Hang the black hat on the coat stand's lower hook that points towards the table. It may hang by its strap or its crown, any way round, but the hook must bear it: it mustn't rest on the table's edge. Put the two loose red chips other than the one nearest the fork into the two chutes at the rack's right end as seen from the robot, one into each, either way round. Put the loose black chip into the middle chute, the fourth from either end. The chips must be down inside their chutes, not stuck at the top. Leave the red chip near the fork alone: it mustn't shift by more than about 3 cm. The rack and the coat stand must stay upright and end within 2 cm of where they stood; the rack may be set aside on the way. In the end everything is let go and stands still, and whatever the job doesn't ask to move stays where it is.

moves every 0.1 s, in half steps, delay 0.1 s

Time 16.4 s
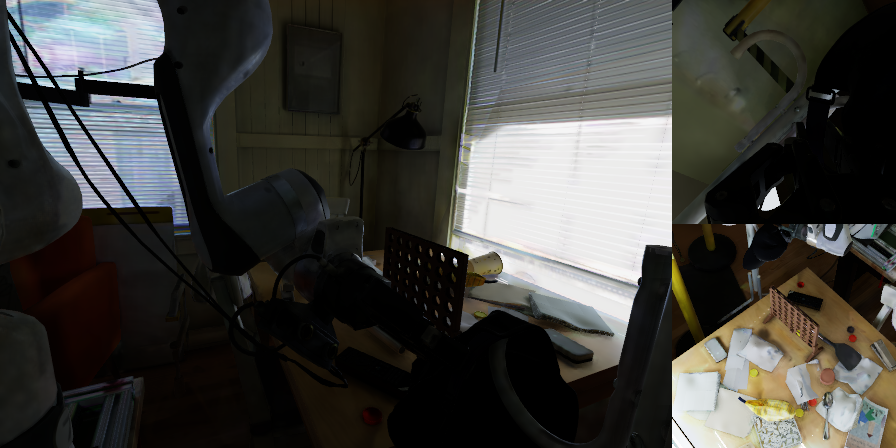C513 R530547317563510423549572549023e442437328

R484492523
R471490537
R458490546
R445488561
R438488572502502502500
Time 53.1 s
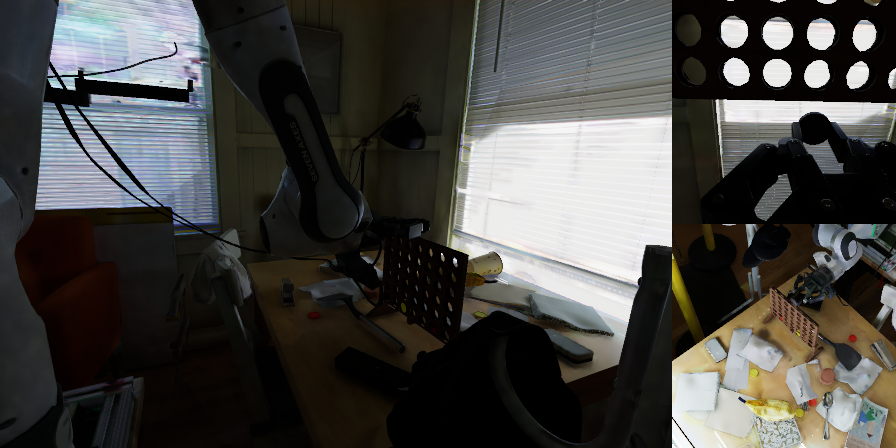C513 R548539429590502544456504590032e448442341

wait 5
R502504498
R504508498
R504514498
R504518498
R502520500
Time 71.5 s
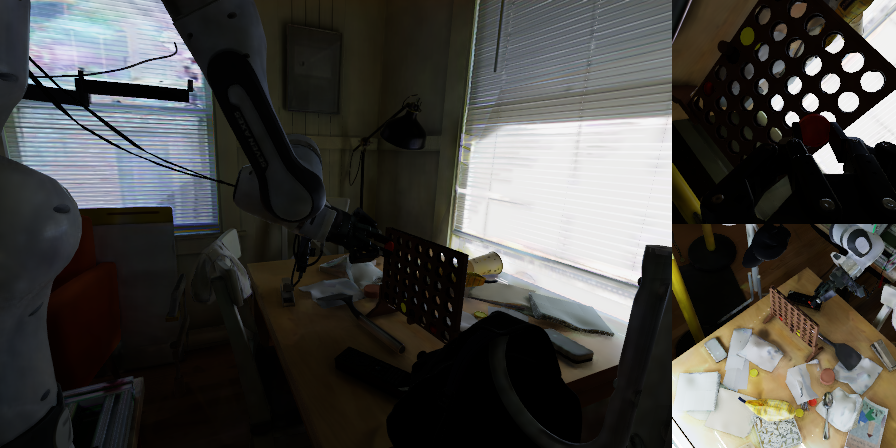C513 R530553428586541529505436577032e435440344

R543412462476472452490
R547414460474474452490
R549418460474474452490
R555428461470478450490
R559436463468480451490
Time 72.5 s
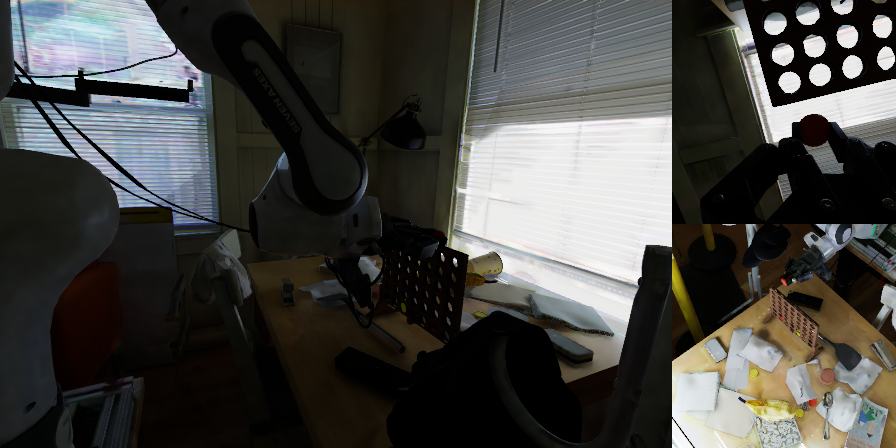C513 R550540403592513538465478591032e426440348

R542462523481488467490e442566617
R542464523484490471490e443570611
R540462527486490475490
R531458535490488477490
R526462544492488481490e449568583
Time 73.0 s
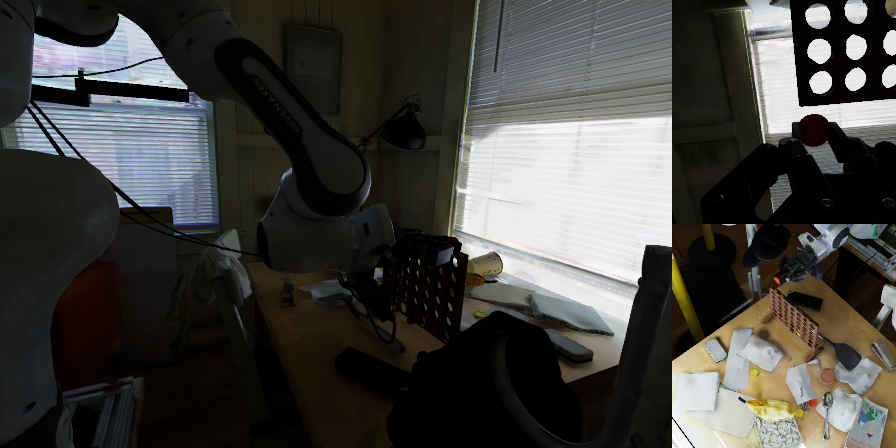C513 R555541399592508538463490592032e420447362

R524466544496488482490e451572580
R522470548497488484490
R519474553495488486490
R515470555497488486490e463558555
R511468555497488488490e469544541
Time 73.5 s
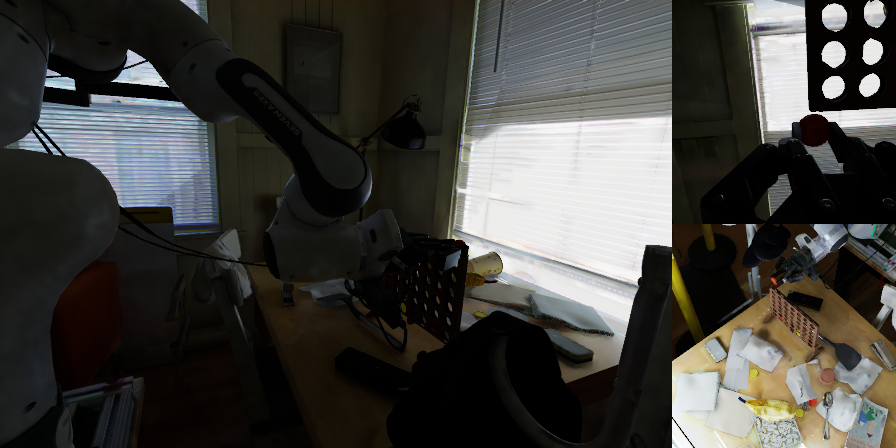C513 R558543398592506538462494592032e416455372

R509468555497490488490
R507466554497490490490
R507464554497490490490
R506464552499492490490
R506468544499492492490
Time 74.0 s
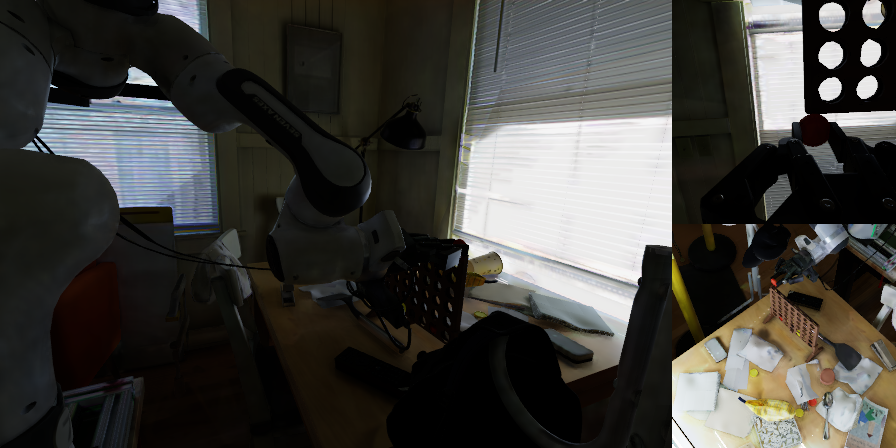C513 R558543399592505539461495592032e414459376

R502478526499496494490
R501490510
hold
R500500496
R500502496
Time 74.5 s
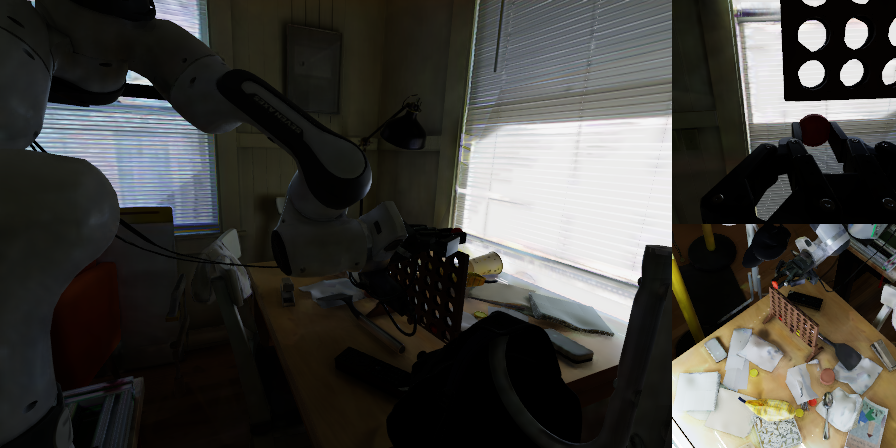C513 R559539405591501543458497590032e412461377

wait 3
R502504498500500500490
R504506498498498500490
R506510497
R508514497496498500490e494528523
R508518497e494534527
R506520499
R506520503
R504520506
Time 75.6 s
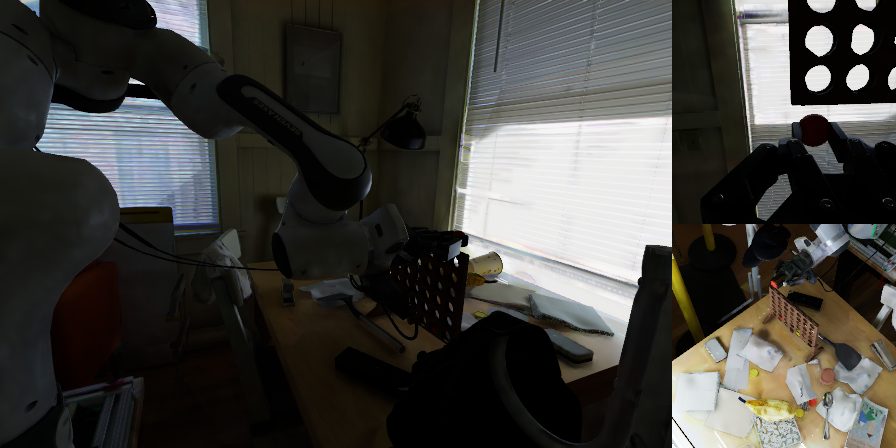C513 R559540404591502542458498591032e411464379

R503520508
R505518508e500526518
R504516506e500524518
R504514506
R504514506
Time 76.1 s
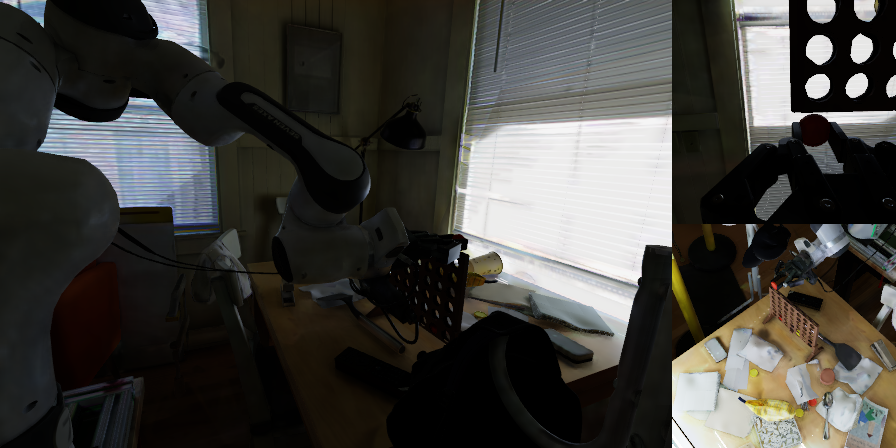C513 R559541404590502543457498590032e410466381

R504512506
R504510506
R504510506
R504508506
R504508504
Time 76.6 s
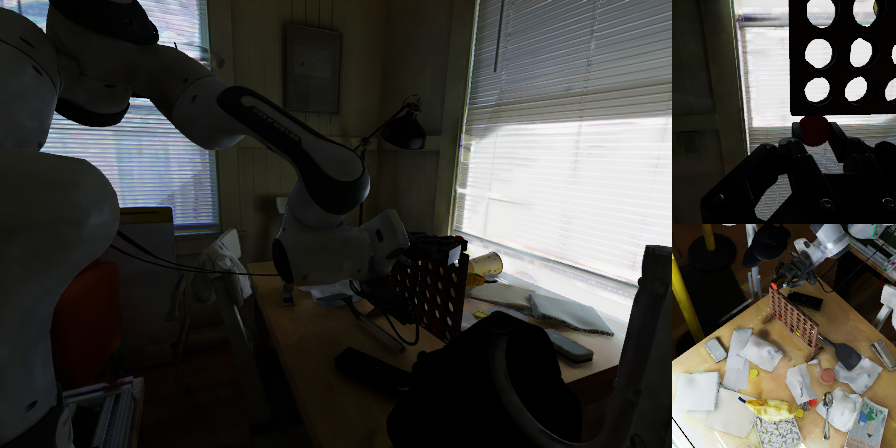C513 R559542404590502543457499590032e410468382

R506506501
R506504499
R504500498
hold
hold
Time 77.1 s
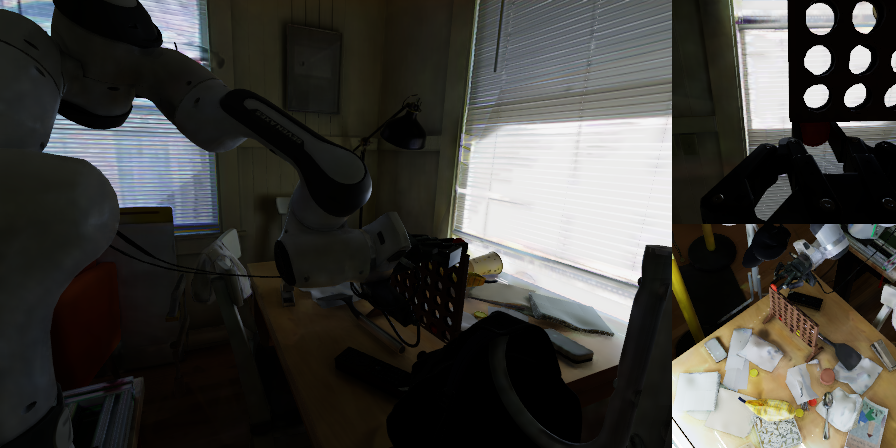C513 R560543405590503543457499590032e410469383

hold
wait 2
R498498500500500498519
R498496502500500498519
R498498502500500498519
R498498502500498498514
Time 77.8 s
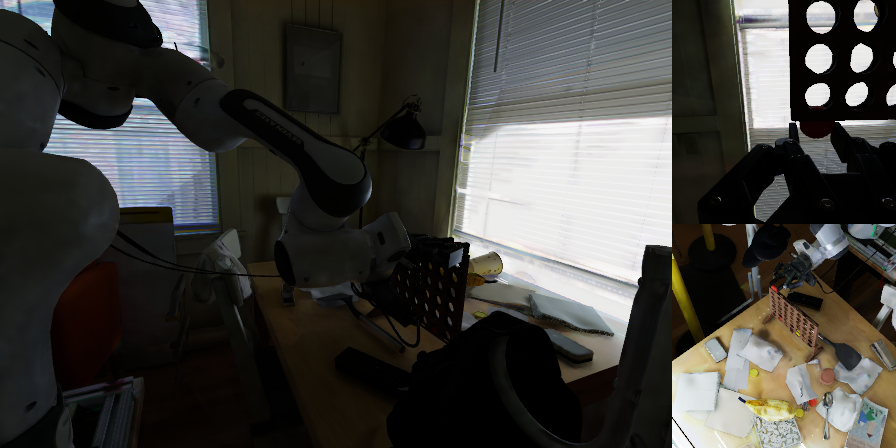C513 R560543404590502543457498590041e410468383

R475488492498500502506
R452478484
R429484486498504518505
R411496492495510533500
R404508500496512545509
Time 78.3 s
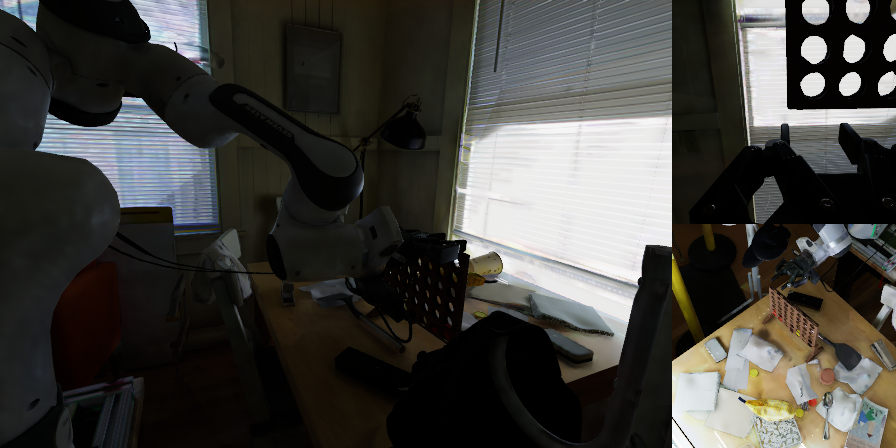C513 R556541404591505541459498591053e406467381

R404514506496512550505
R434514500495506539500e508406409
R444514499495506537504e525410414
R451514494495506537505
R454512498495506537505
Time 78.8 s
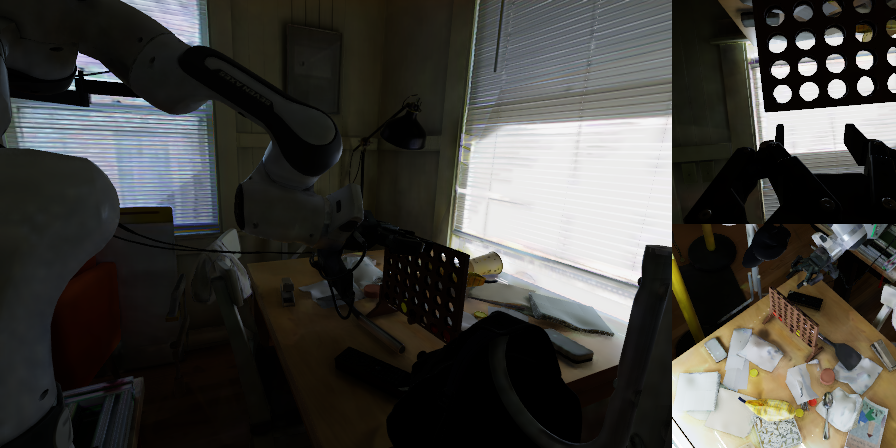C513 R542543405590526534467491594062e398457371

R462506501496504528500
R466506505496502524505
R468506503498502520505
R470504501498502520500
R472502500498502518500e517470464
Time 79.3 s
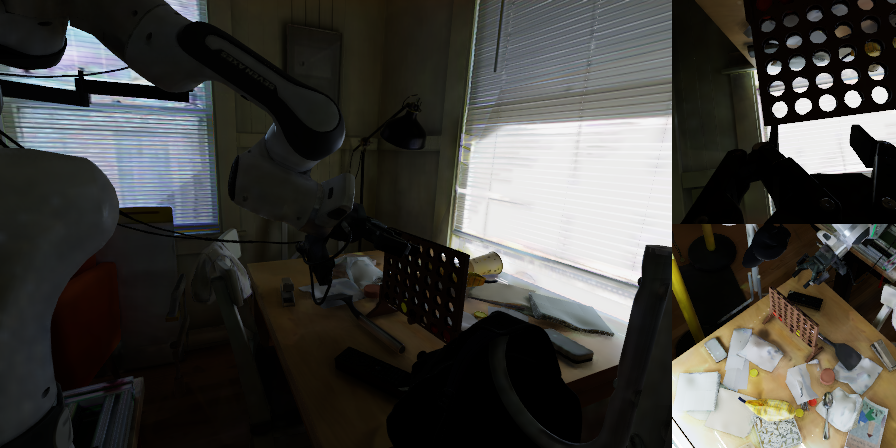C513 R536544406587538531472488595070e399452365

R472502500498502518500
R474502500498502518500
R474502500498502518500
R478500500497502514500
R484498499497500510500
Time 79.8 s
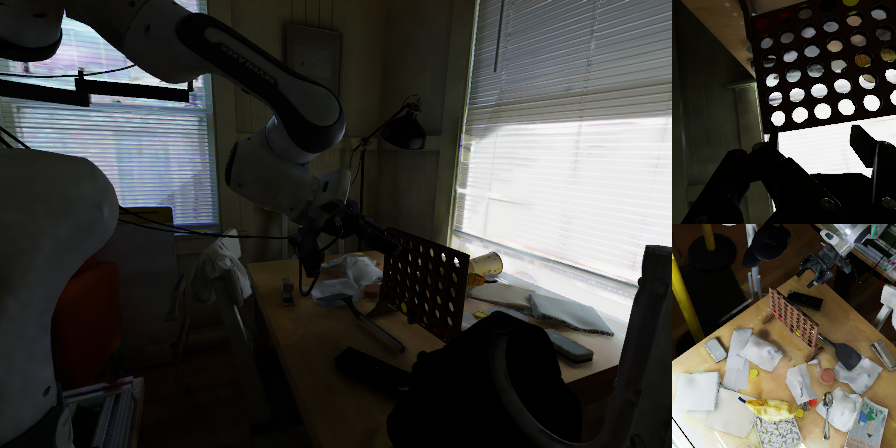C513 R532546406584546528475487596070e400450363

R488498499499500508500
R492498497499500506500
R492498497499498506500
R492498497499498506500
R494498499
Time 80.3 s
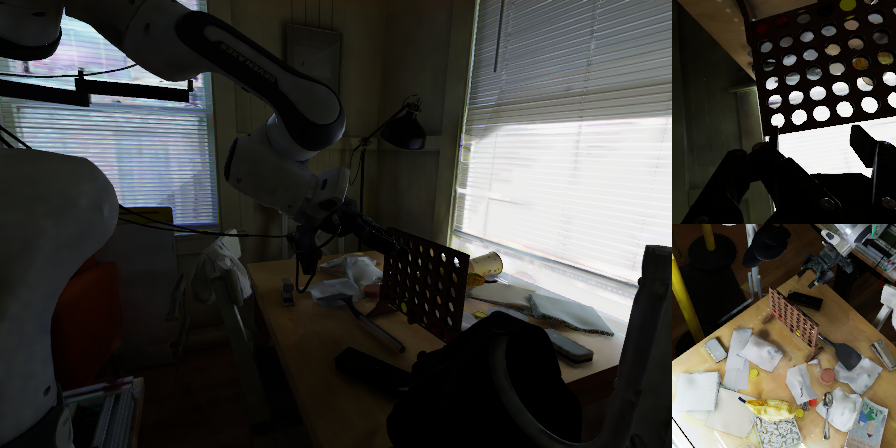C513 R531546407584548527476487596070e400449362

R496500498
R498500500
hold
hold
hold
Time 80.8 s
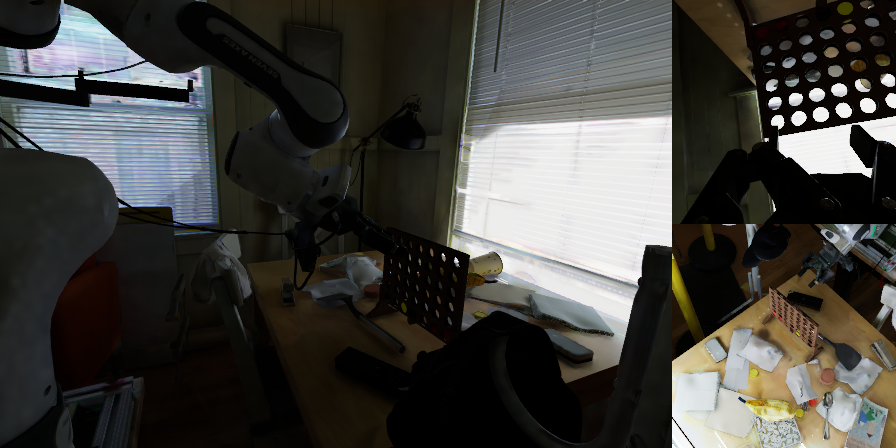C513 R531545406582550528476486596070e402447360

hold
hold
hold
hold
hold
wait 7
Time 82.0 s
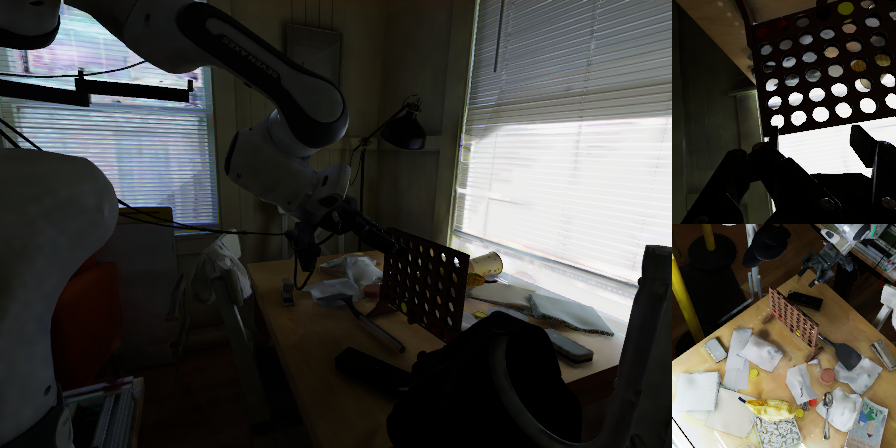C513 R531545406582550528476486596070e402447360

done
